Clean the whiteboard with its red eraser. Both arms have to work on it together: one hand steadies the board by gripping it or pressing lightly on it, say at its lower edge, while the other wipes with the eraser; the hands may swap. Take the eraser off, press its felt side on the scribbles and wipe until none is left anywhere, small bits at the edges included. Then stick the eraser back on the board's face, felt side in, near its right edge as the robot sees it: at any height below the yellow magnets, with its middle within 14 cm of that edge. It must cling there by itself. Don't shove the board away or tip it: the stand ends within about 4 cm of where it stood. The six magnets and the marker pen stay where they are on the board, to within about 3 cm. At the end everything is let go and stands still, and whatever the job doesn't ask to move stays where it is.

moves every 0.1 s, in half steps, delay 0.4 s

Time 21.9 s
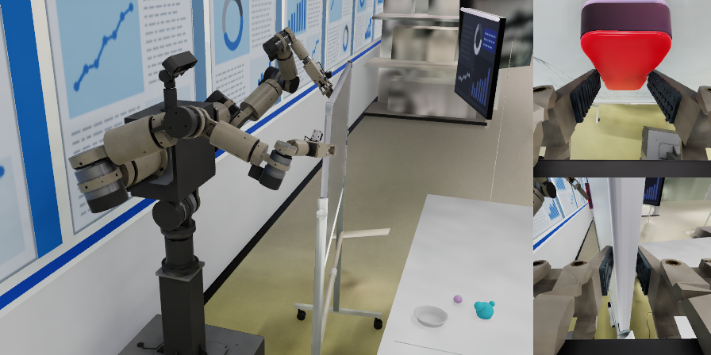C520 R548637681545526585588502453021e452602627 L571633818559580487479500402049e526621863

L505510526
L505510526
L505510526
L505510524
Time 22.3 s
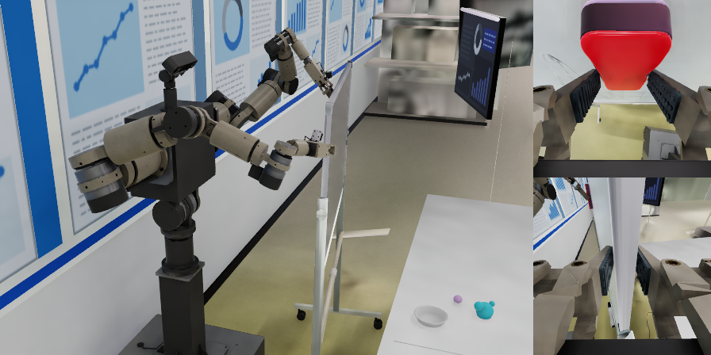C520 R548637681545526585588502453021e452602627 L572633823559580487479500402049e525624866

L507508523
L504506518
L504508516
L506512521
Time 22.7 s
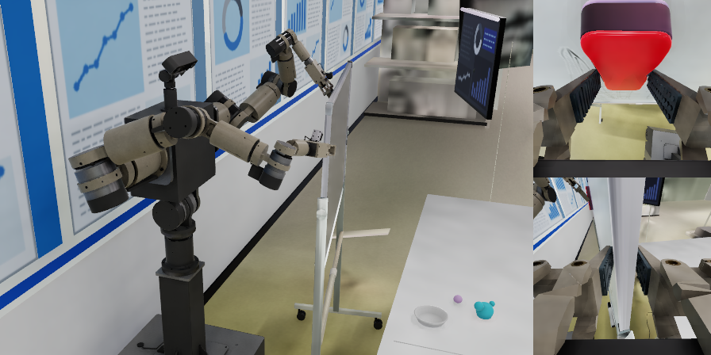C520 R548637681545526585588502453021e452602627 L573636829559580487479500402049e524627869

L505514524
L504514522
L504514522
L505514524
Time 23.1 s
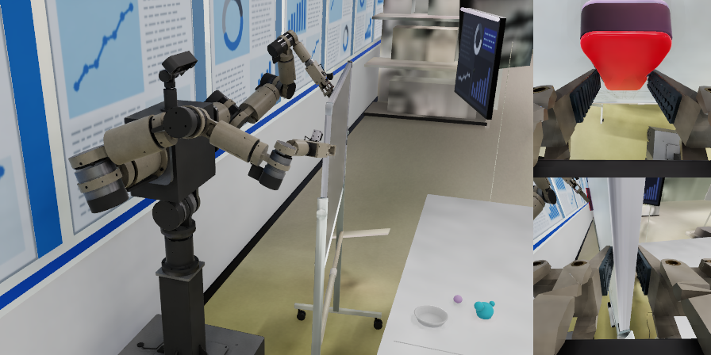C520 R548637681545526585588502453021e452602627 L574637833559580487479500402049e523629871

L505514524e500522504
L505514524e499522503
L503510514
L504508516
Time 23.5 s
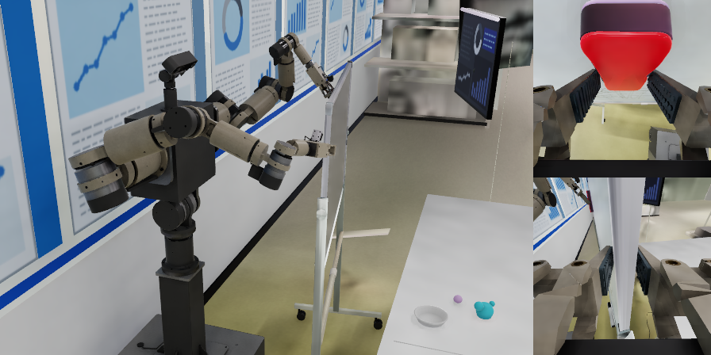C520 R548637681545526585588502453021e452602627 L575640838559580487479500402049e521633874

L506512521
L505514524
L505512524
L505512524
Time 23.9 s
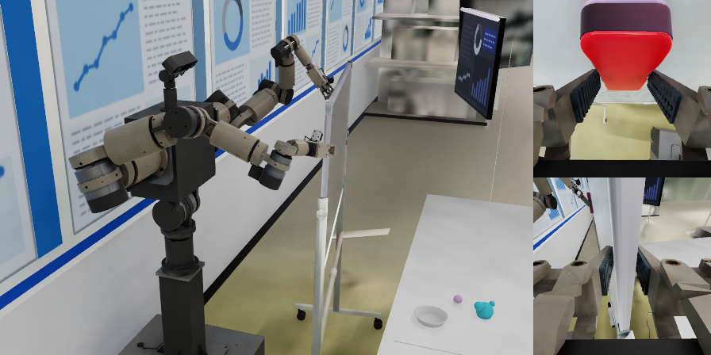C520 R548637681545526585588502453021e452602627 L576643843559580487479500402049e521637875

L505512524
L505512524
L505514524
L504510516
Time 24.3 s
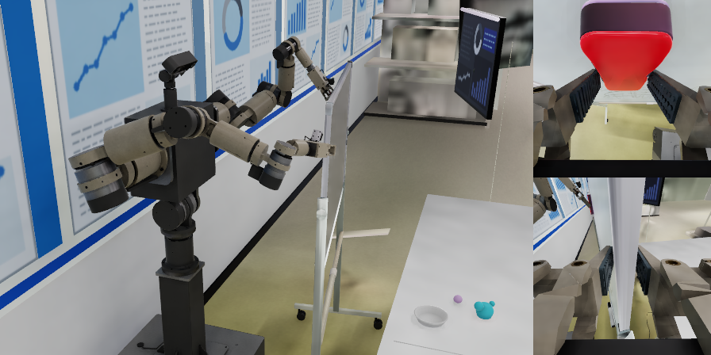C520 R548637681545526585588502453021e452602627 L577645848559580487479500402049e519640877

L502516506
L501524504
L500528506
L500528504
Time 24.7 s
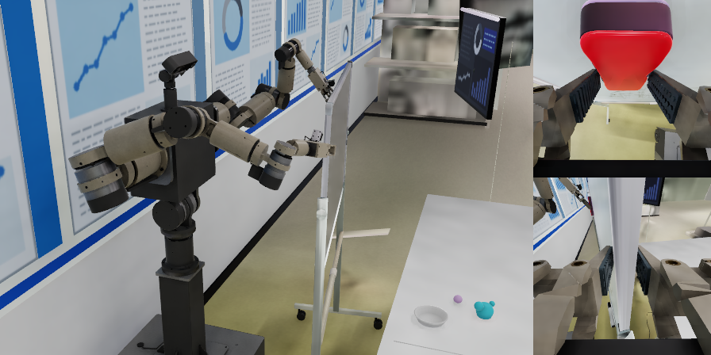C520 R548637681545526585588502453021e452602627 L578648853559580487479500402049e517643879

L500526504e494526502
L500526506e493526503
L501530504
L500528504
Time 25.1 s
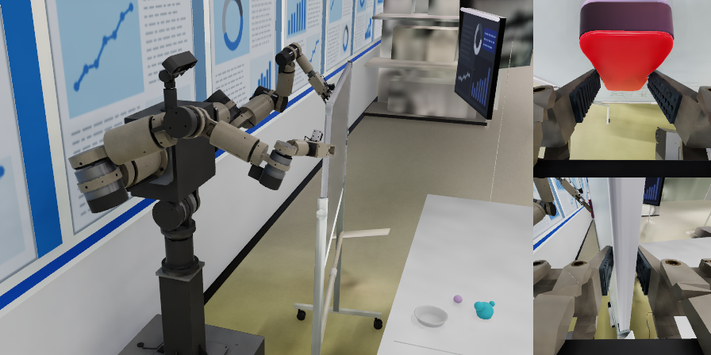C520 R548637681545526585588502453021e452602627 L579653854559580487479500402050e515647881

L499520503
L497514493
L495516481
L496516478
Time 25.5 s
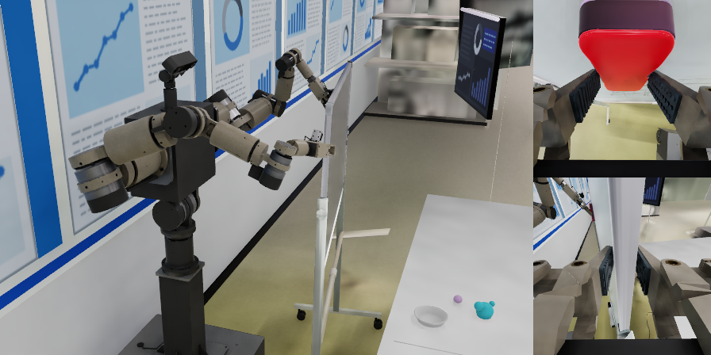C520 R548637681545526585588502453021e452602627 L579658855559580487479500402050e514652883

L497516480
L494516479
L494516479
L495516481
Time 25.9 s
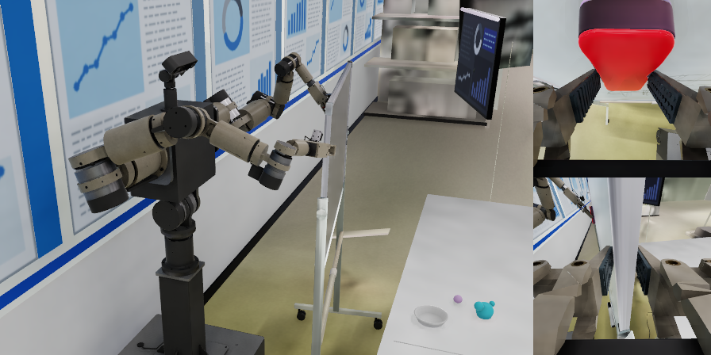C520 R548637681545526585588502453021e452602627 L578662852559580487479500402050e512654884

L494514479
L497510486
L497500486
L496494482
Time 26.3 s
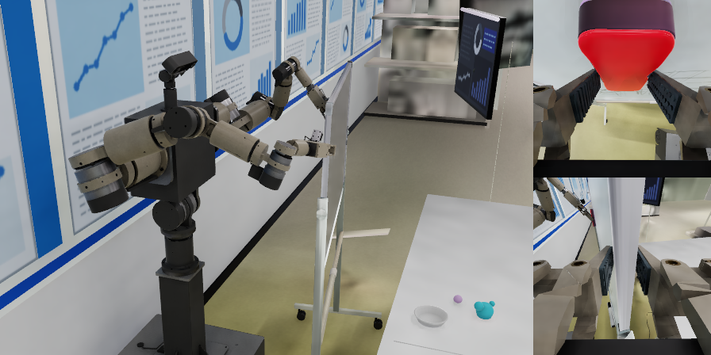C520 R548637681545526585588502453021e452602627 L577665847559580487479500402050e511655884

L497492482
L498492484
L497492486
L498494488
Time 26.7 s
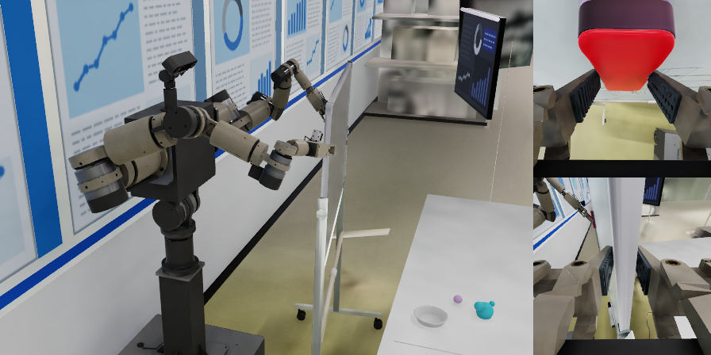C520 R548637681545526585588502453021e452602627 L576667844558580487479500402050e512655884

L498496488
L498496490
L498494490e510500488
L498494490e510502488
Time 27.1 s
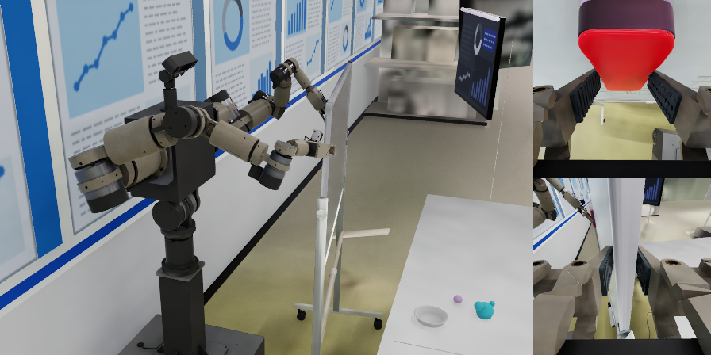C520 R548637681545526585588502453021e452602627 L576665840558580487479500402050e514653882

L498498490
L498498494
L500498494
L500498494
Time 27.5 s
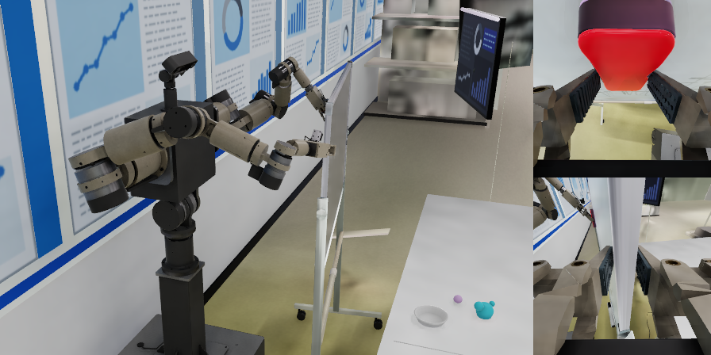C520 R548637681545526585588502453021e452602627 L575664838559580487479500402050e515653880

L499498496
L499498496
L499498496
L500496496
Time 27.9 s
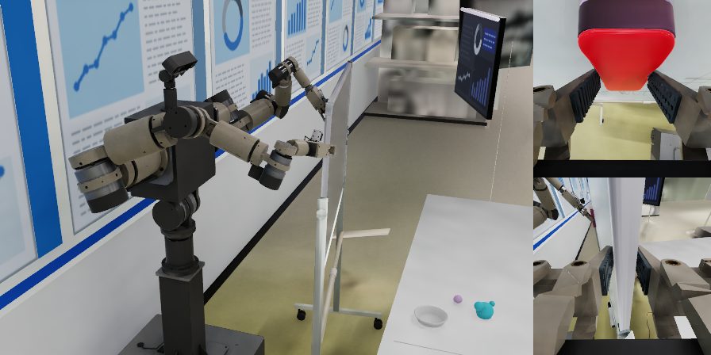C520 R548637681545526585588502453021e452602627 L575663837559580487479500402050e516652879

L500496494
L499498496
L499498496
L499498496
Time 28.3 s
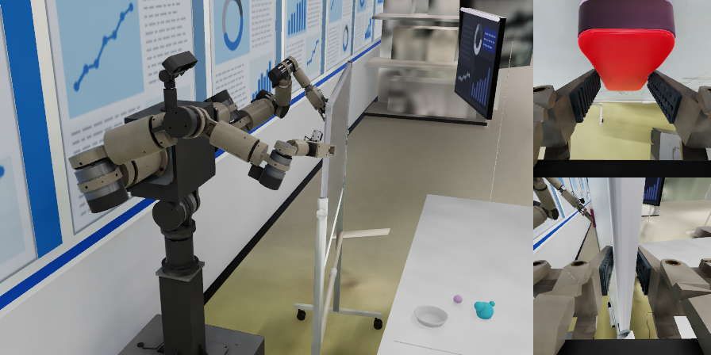C520 R548637681545526585588502453021e452602627 L575663836558580487479500402050e517652879

L500498496
L500498496
L499498496
hold
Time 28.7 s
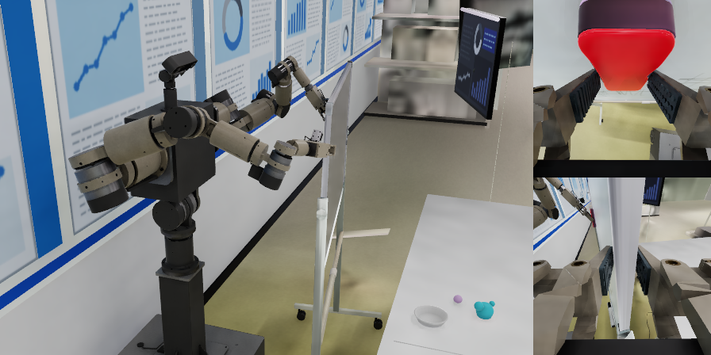C520 R548637681545526585588502453021e452602627 L574663835558580487479500402050e518651878

hold
hold
hold
hold
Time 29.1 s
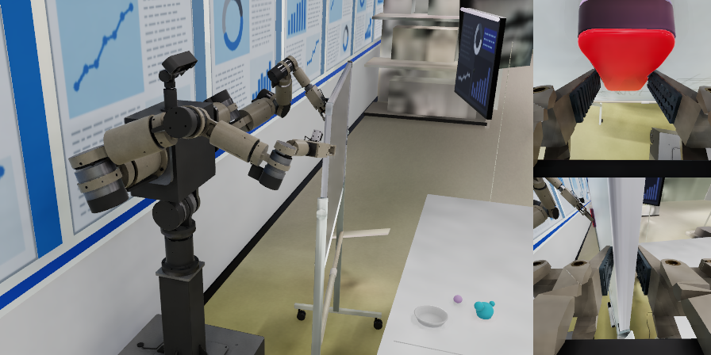C520 R548637681545526585588502453021e452602627 L574662834558580487479500402050e518650878

L498496488
L495494476
L495492474
L495492474
L495492474
L495492476
L497492475
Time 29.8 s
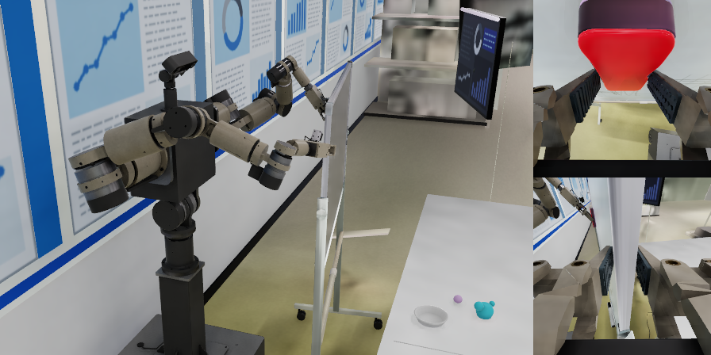C520 R548637681545526585588502453021e452602627 L574661831558580487479500402050e520649876

L495492474
L496494482
L497496482
L495498476
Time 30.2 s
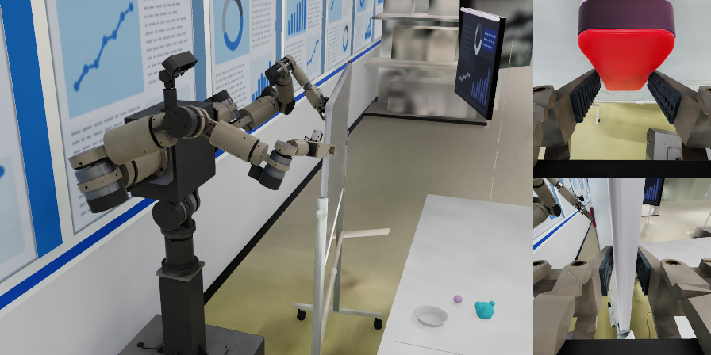C520 R548637681545526585588502453021e452602627 L572660825558580487479500402050e523646873

L495498474
L494498472e506482493
L494498472e504480494
L495496476
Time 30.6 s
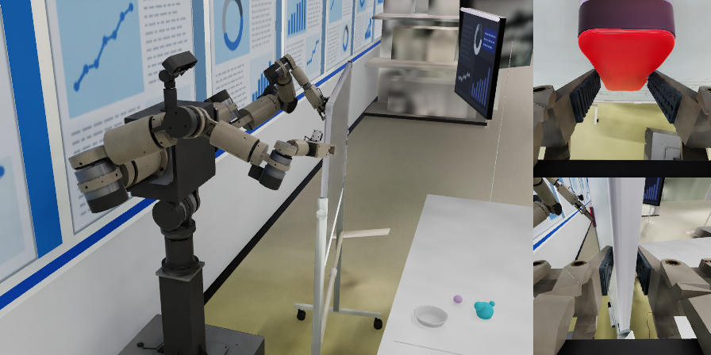C520 R548637681545526585588502453021e452602627 L572658820559580487479500402050e525644870

L495498474
L495498474
L496498482
L496500482
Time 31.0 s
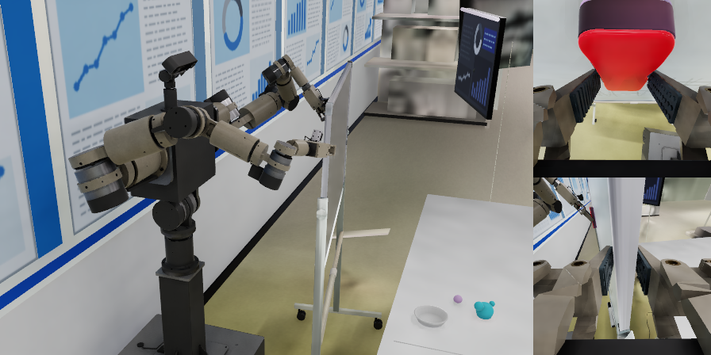C520 R548637681545526585588502453021e452602627 L570658815559580487479500402050e526640867

L495502476
L495502474
L495500474
L495500474
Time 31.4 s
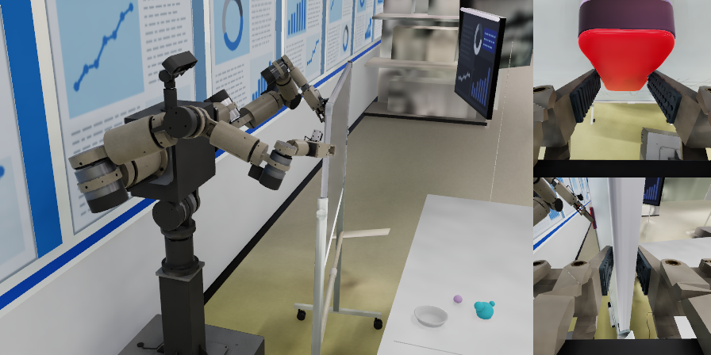C520 R548637681545526585588502453021e452602627 L569657810559580487479500402049e528638864

L494502472
L494502472
L495502474
L497500482e502486493
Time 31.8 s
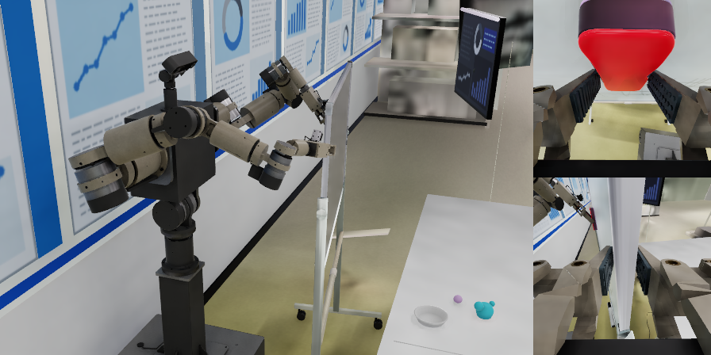C520 R548637681545526585588502453021e452602627 L568658804559580487479500402049e530636860

L497502482e502486493
L496502478
L495502474
L494502472
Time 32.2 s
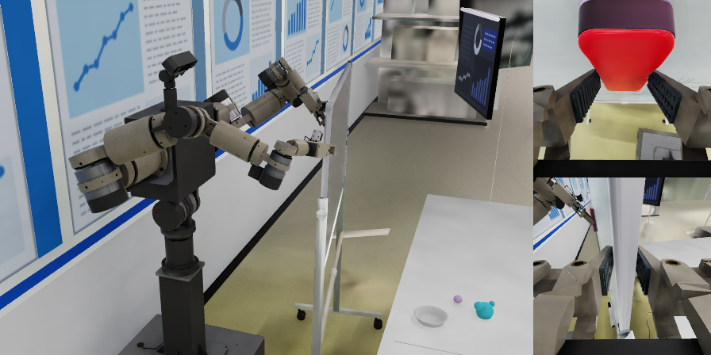C520 R548637681545526585588502453021e452602627 L567658798559580487479500402050e532634856

L494502472
L495504474
L493504475
L495502474
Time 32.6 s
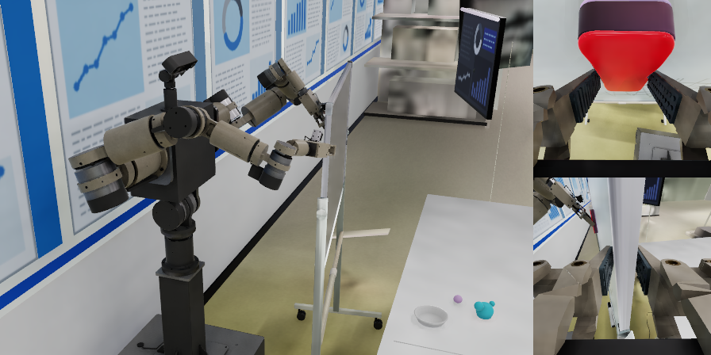C520 R548637681545526585588502453021e452602627 L566658793559580487479500402050e533631853

L497502482
L496504482
L493506477
L495506474
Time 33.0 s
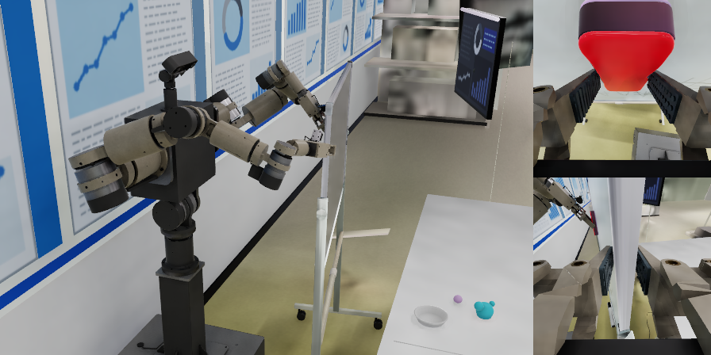C520 R548637681545526585588502453021e452602627 L565659788559580487479500402050e534629848

L495506474
L495506474
L495506474
L495508474e508506469
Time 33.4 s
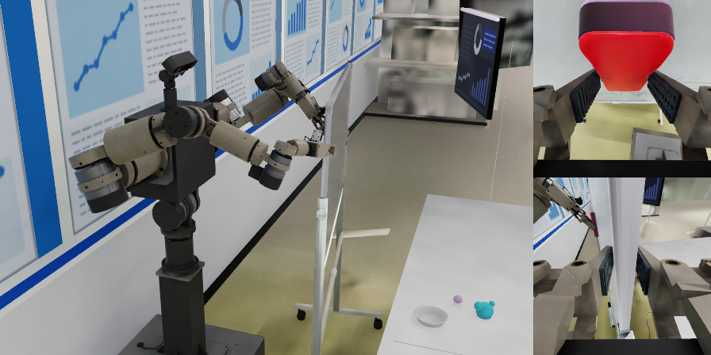C520 R548637681545526585588502453021e452602627 L563659783559580487479500402050e535628844

L495508474e507508467
L495506481
L496504482
L493506477
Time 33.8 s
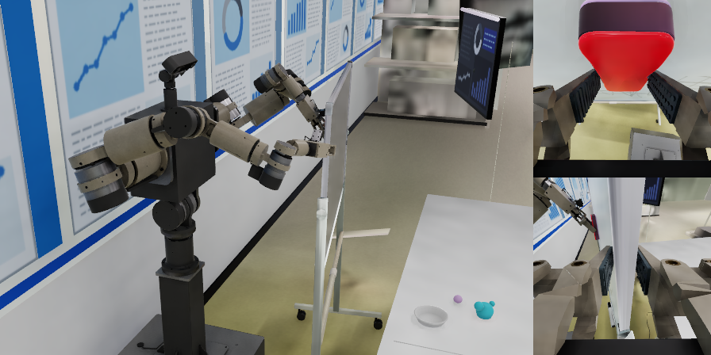C520 R548637681545526585588502453021e452602627 L562660777559580487479500402050e536627839

L495506474
L495506474
L493506475
L495506474
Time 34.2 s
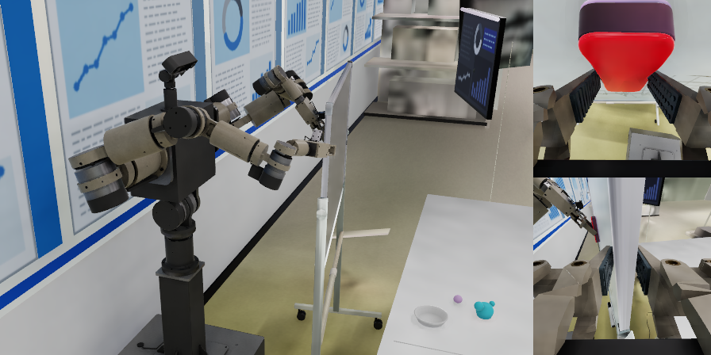C520 R548637681545526585588502453021e452602627 L561662772559580487479500402050e537627833

L495506474
L495506474
L496504482e502510476
L496504482e502512476
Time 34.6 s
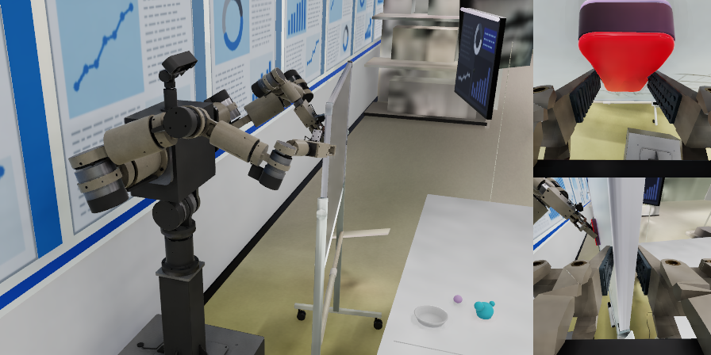C520 R548637681545526585588502453021e452602627 L560663767559580487479500402050e537627828

L495508476
L495508474
L493506475
L495506474
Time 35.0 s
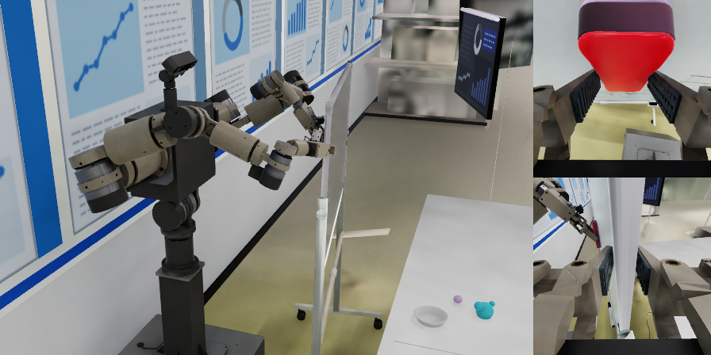C520 R548637681545526585588502453021e452602627 L559663762559580487479500402050e537627823

L495506474
L495506474
L495506474e497510469
L496504482e499512475
